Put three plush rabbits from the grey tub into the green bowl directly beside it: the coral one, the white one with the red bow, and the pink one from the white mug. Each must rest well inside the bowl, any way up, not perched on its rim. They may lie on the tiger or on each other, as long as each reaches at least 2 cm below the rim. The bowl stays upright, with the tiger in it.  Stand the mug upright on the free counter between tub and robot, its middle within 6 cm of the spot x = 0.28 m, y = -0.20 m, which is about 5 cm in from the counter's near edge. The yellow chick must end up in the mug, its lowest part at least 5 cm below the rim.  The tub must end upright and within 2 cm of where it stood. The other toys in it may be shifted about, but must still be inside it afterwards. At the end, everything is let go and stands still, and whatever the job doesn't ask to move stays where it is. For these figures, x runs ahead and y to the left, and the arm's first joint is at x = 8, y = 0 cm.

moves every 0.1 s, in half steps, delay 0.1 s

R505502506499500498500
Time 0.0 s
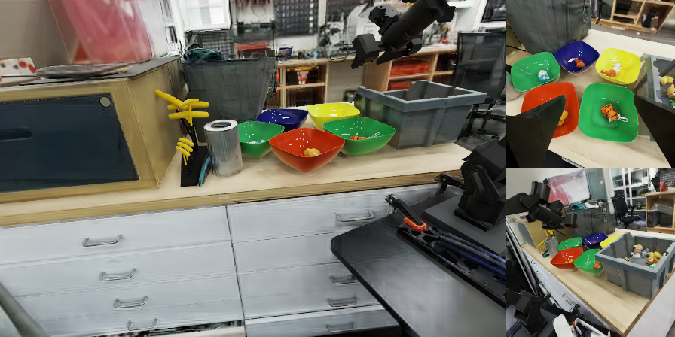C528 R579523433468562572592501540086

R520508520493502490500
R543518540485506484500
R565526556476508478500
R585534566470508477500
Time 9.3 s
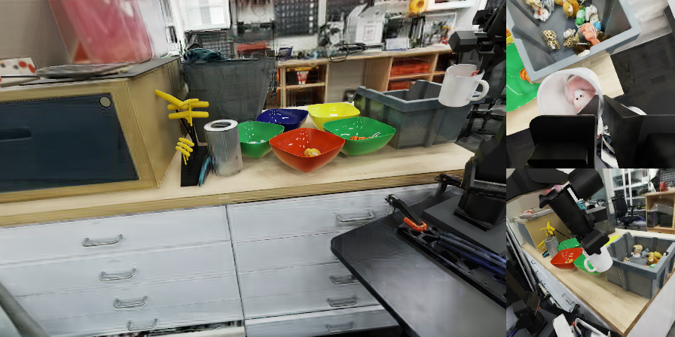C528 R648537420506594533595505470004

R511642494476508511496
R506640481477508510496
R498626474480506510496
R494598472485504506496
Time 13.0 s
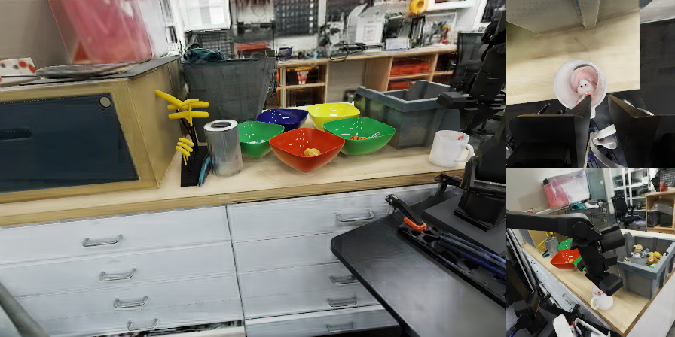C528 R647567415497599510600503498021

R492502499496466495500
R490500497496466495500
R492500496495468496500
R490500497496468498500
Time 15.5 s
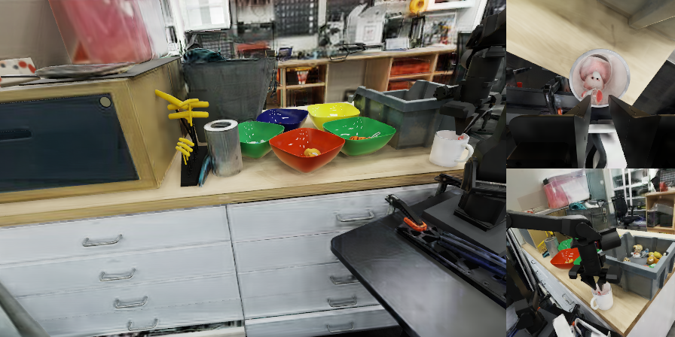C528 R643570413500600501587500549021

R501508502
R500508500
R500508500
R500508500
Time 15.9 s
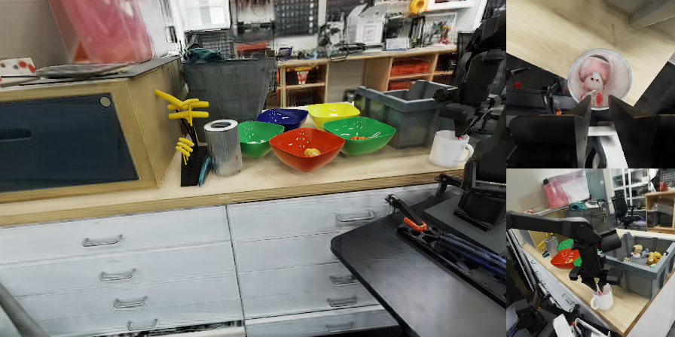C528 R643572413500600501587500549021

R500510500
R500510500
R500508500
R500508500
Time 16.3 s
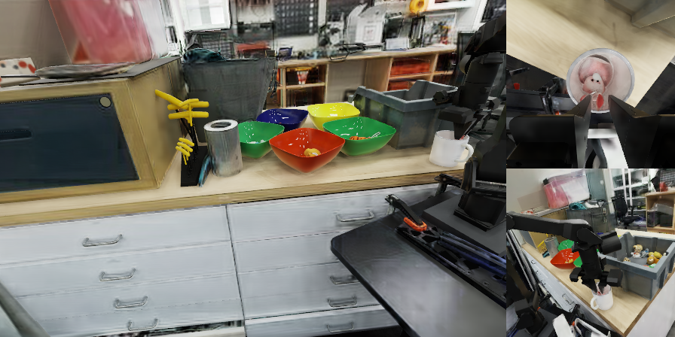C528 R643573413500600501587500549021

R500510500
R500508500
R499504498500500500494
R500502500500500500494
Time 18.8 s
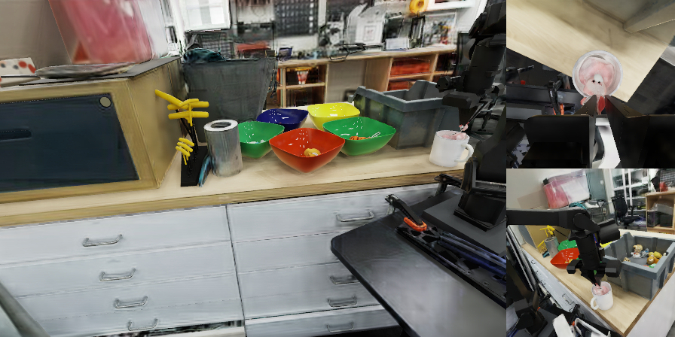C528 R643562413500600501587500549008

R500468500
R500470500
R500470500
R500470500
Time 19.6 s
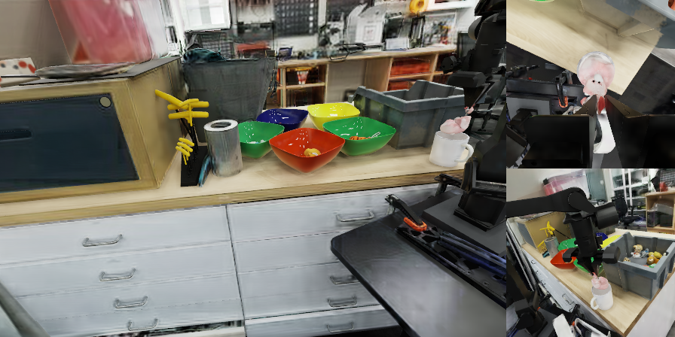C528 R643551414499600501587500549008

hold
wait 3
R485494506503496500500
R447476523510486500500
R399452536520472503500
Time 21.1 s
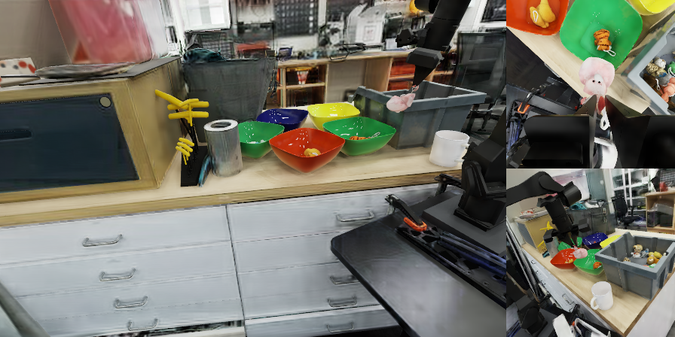C528 R608535419489597520567493574008

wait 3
R494506509498498501500
R481526532494496499500
R462554556489494496500
R441580572484490492500
R427600573483490490500
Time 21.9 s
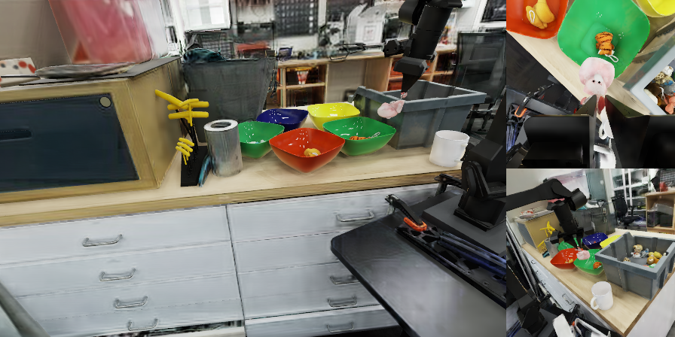C528 R601545428490599513563496577008

R418612567483490488500
R420610550486490488500
R431592532488492491500
R458560517494496495500
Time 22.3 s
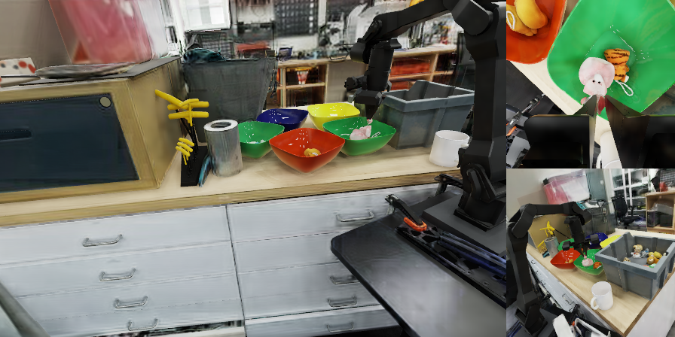C528 R585567438498600501557500582008

R480524507
R495504504
hold
hold
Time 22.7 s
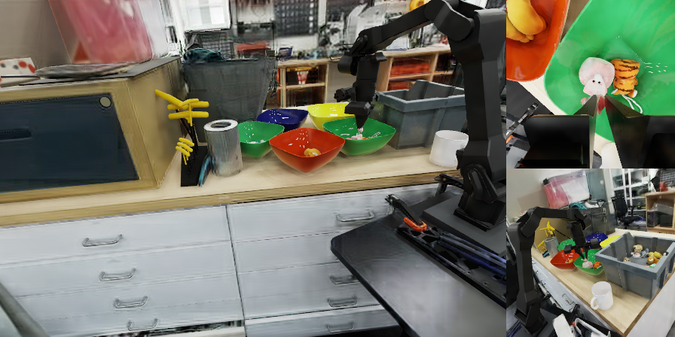C528 R583570439499600500557500582008

hold
hold
R500500500500500500540
R500498500500498500540
R500496500500500500534
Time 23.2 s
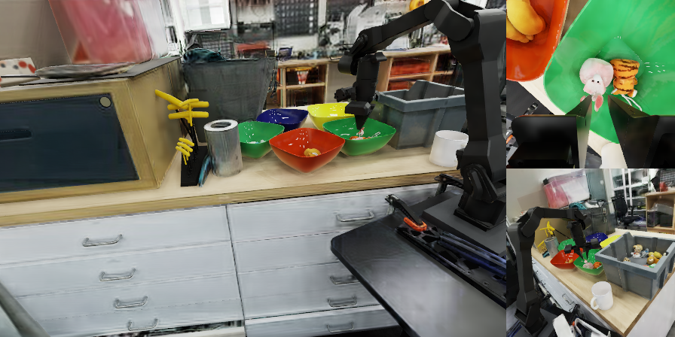C528 R583570439499600500557500582041

R500496500500500500513
R499484498
R500474497
R500470497
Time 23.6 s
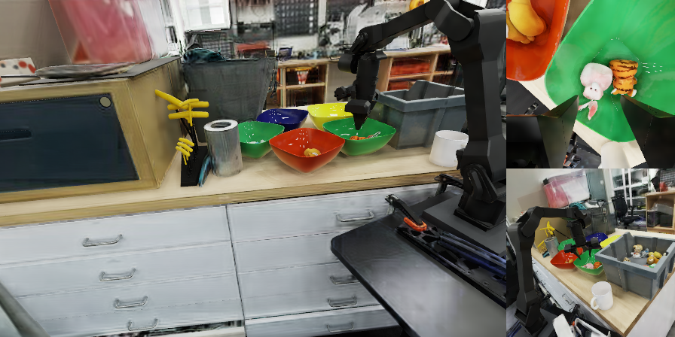C528 R583567439499600501557500582052

R500470500
R500482500
R500494500
hold
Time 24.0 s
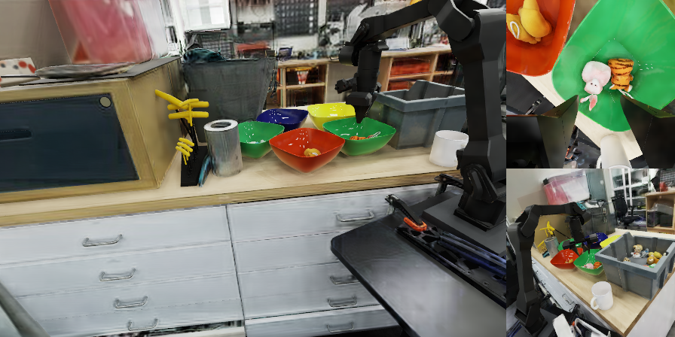C528 R583563439499600500557500582052

hold
R529470526513512498500
R601402574542542493500
R665340596566566488500
R652350566559560488500
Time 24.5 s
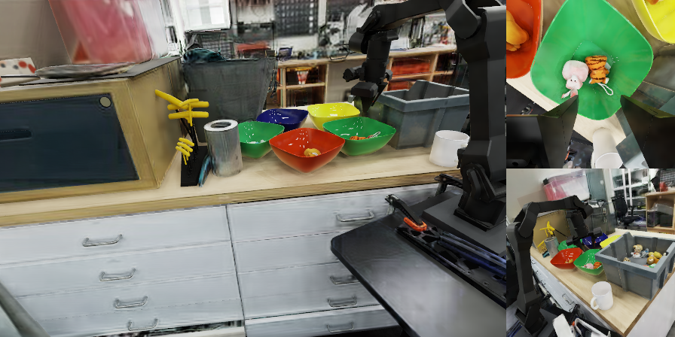C528 R600547450506597524574479564052

R575424523528528494500
R515484504504506499500
R496502501
hold
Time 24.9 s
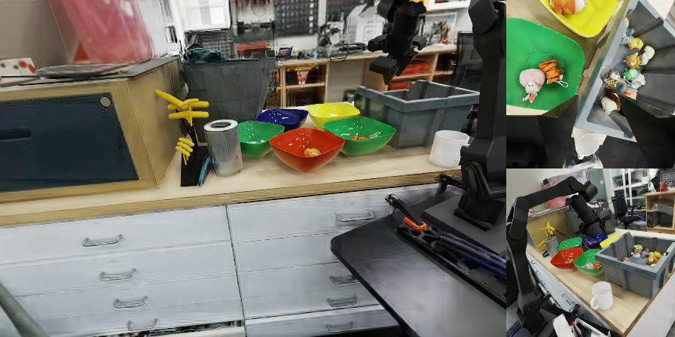C528 R609538453513593534581470551052

hold
hold
R544512519500516497500
R648540554500554487500
R738562563500586480500
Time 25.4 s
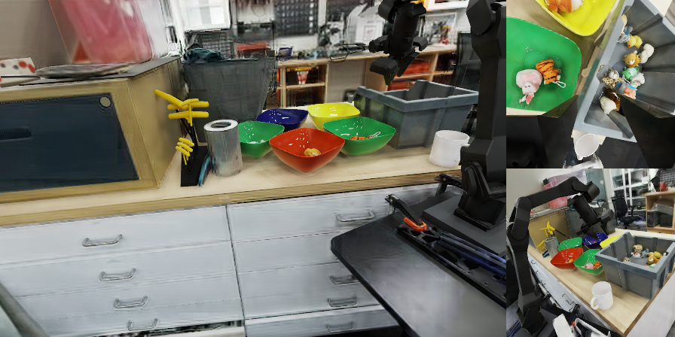C528 R620541458520593532586468539052

R713558540500576483500
R604528512500536493500
R520504503499506498500
R494498502
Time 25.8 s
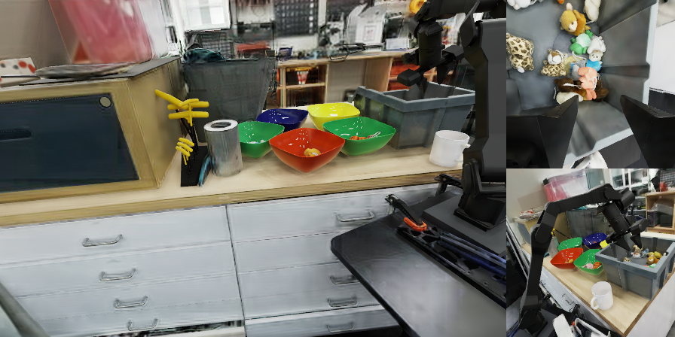C528 R647549463537590522591460509052

hold
hold
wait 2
R502512503502502499500
R510540513502504496500
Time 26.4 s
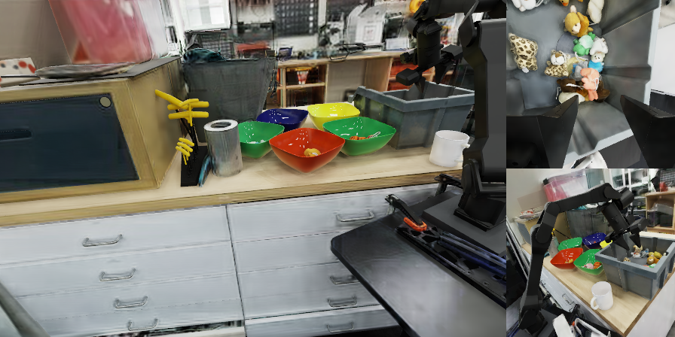C528 R647550464537590521591460510052

R517570520504504492500
R520588517504504492500
R518586511504504492500
R512556503504504495500
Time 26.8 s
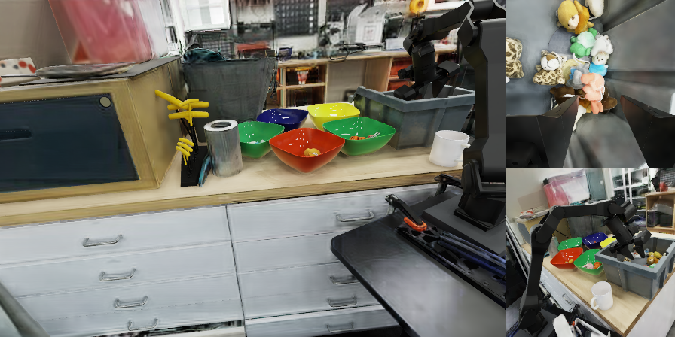C528 R650565466542588522589455506052

R506524501
R500504500
hold
hold
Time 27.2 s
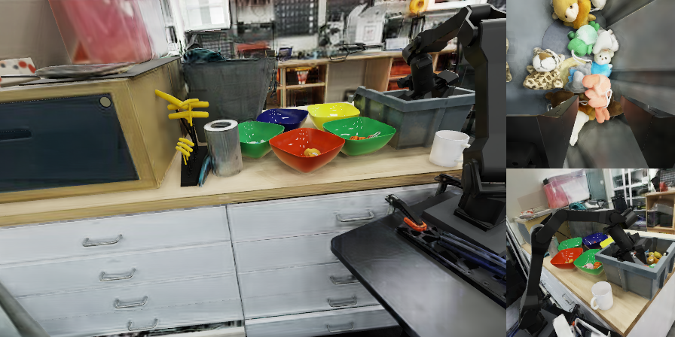C528 R651569466544587523589454505052

hold
R502504503
R506512505
R508516504501500502500
R506518505
R509520506
R509520506
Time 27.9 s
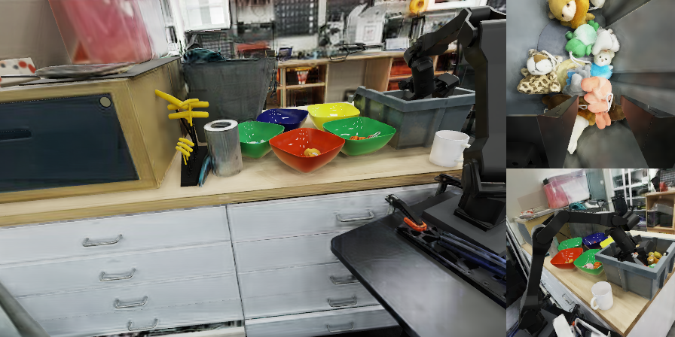C528 R652572467543587523589455504052

R505514504
R504514505
R506516505
R505512504
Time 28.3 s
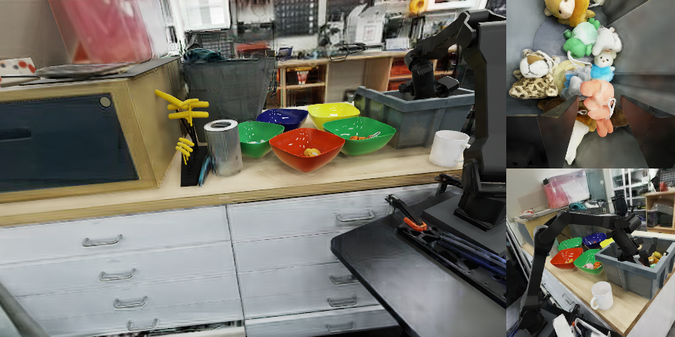C528 R654575468543587523589455504052

R504510502
R504512502
R504510502
R501504502
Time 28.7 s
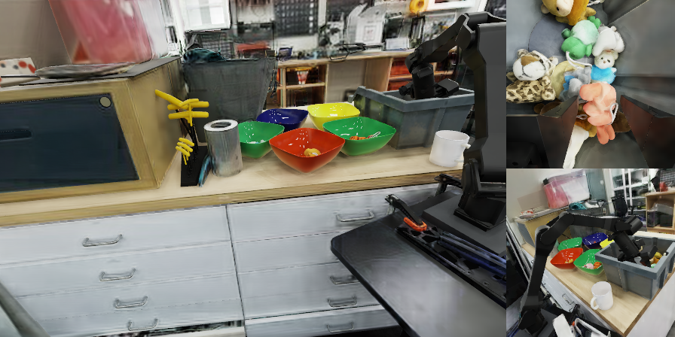C528 R655576468543587524589455504052

hold
hold
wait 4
R499498498498498501494
R499498498498498501494
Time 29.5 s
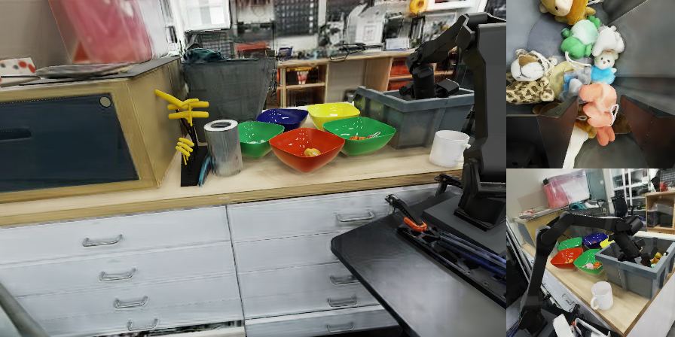C528 R655576468543587523589455504051

R497498500500500500470
R500496500502500499479
R500498500500500500487
R502500499500500500494
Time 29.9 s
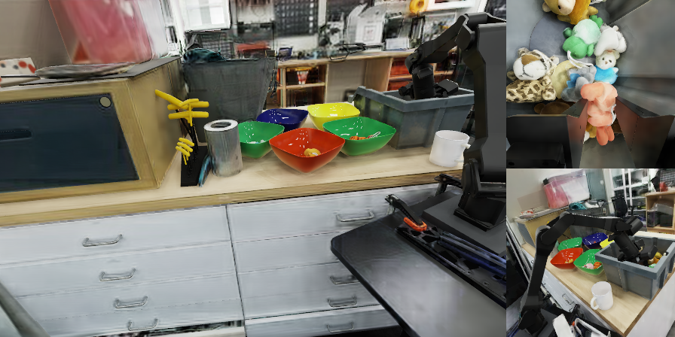C528 R654577468543587523589455505027

R501496502500500500494
R499500498500500500494
R502486499500500500504
R499476498
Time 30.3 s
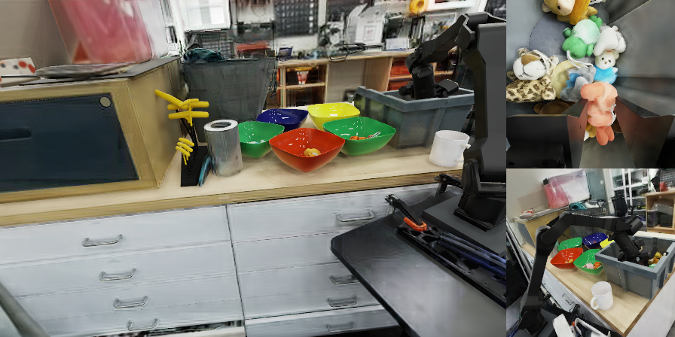C528 R654576468543587523589455505027

R500470500
R500470500
R500480500
R500492500
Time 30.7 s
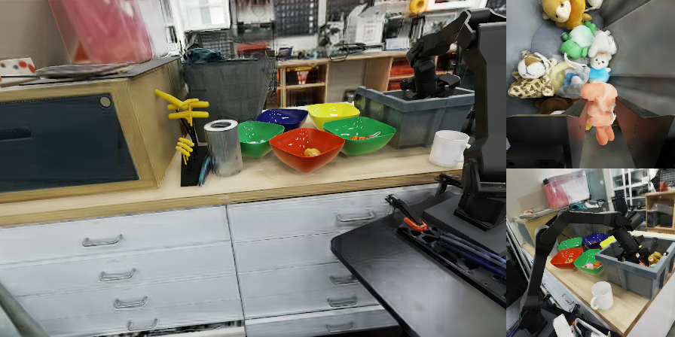C528 R655570468543587523589455505027

hold
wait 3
R482464506508504504500
R442380513527510512500
R408314511542514519500
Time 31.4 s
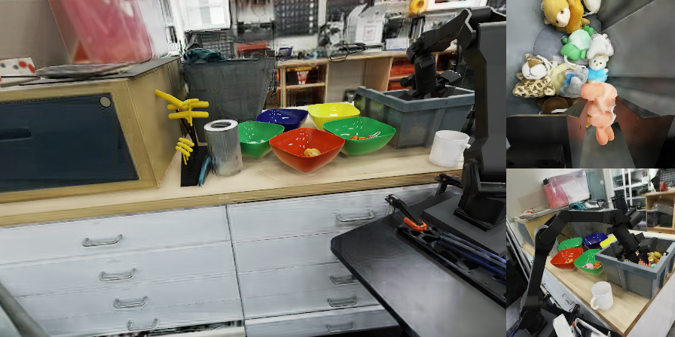C528 R651562470541587527591457500027

R419332499538512517500
R461422492517508510500
R495486496
hold
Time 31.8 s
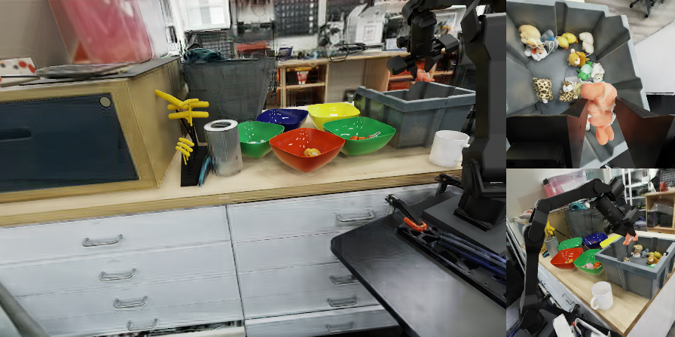C528 R640541470537585539593465488027

hold
hold
hold
R471500502504498505500
R399498506506494518500
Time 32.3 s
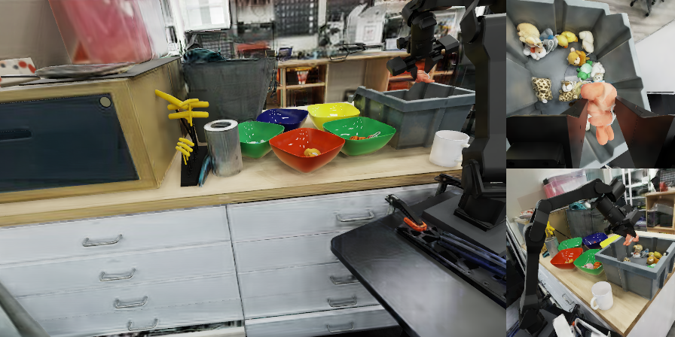C528 R639541470536585539593466488027

R320498500506490535500
R278496485505488544500
R293496468501490542500
R362494469499494528500
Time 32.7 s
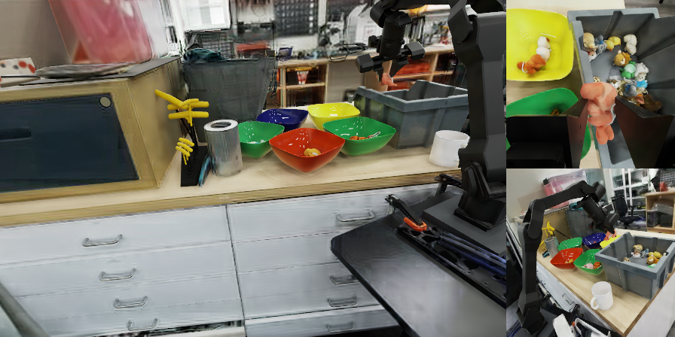C528 R600540468511589544599491493027

R445496484500498513500
R492498496
hold
hold
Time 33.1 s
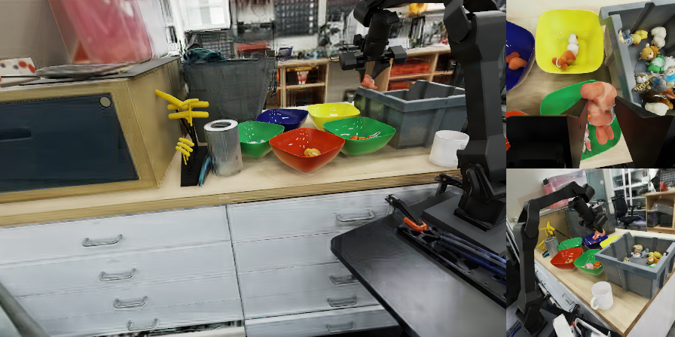C528 R594539466506590543600497493027

hold
hold
R487526502495502504500
R458590504483504508500
R429664496471508512500
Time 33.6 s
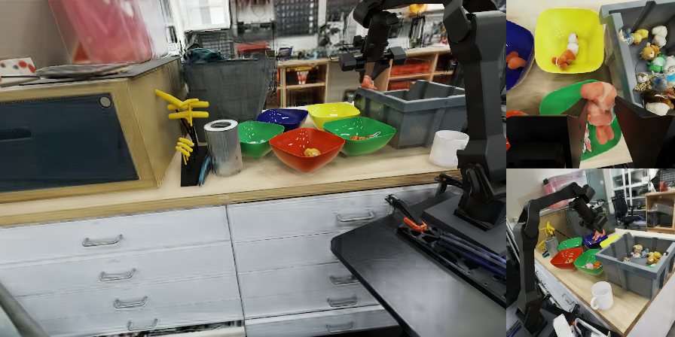C528 R591545466505591540600498493027

R415704477465512514500
R427692460467512510500
R454630462476510505500
R481554482491504502500
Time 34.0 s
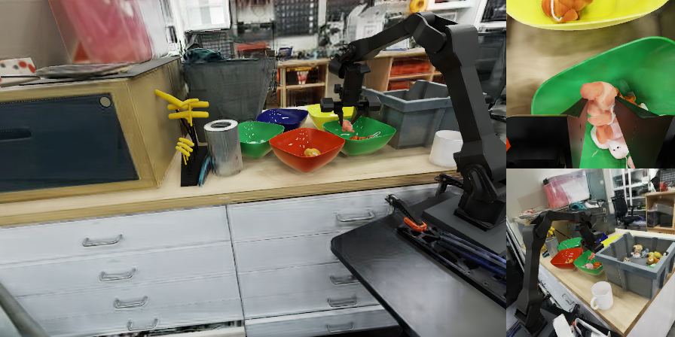C528 R577581459501598519599502485027

R496508498
hold
hold
hold
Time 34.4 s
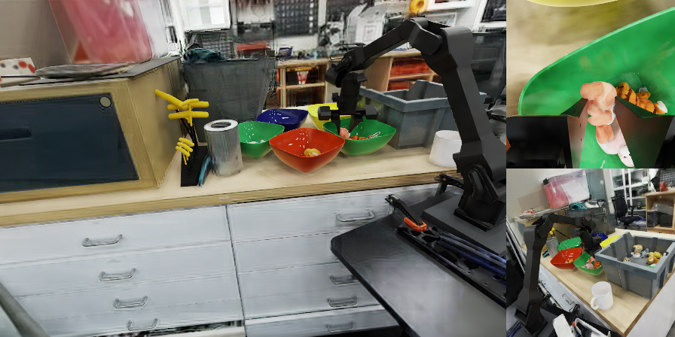C528 R577582459501598519599502484027

hold
R500500500500500500522
R502498499500500500522
R500498500500500500514
R499496498
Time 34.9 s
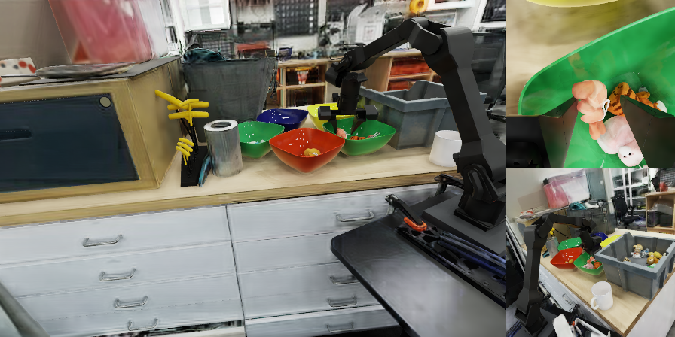C528 R577582459501598519599502484051

R499484498
R500474497
R500468497
R499472496
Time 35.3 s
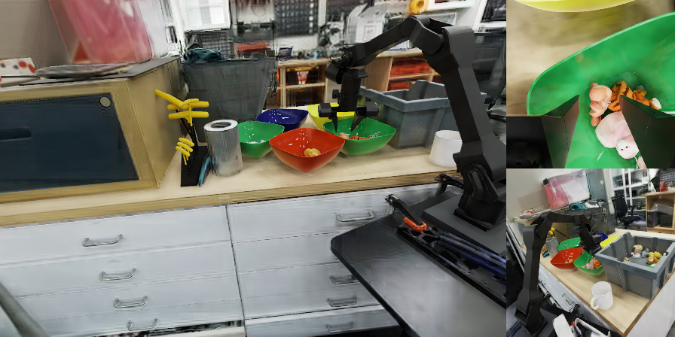C528 R577578458501598519599502484049

R500482497
R500494500
hold
hold
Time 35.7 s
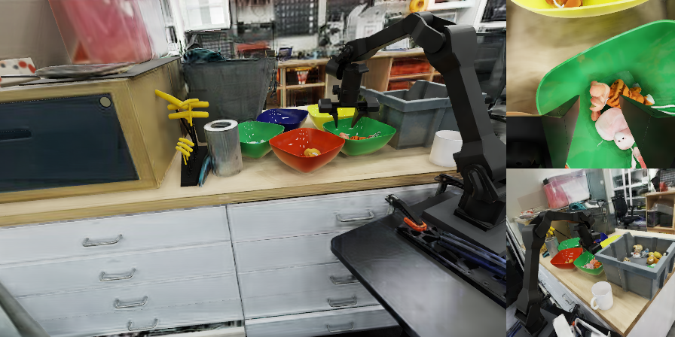C528 R577575458501598519599502484049

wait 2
R505478514505506504500
R520424543518516514500
R542356569535528526500
R560312573546534531500
R563318553542532529500
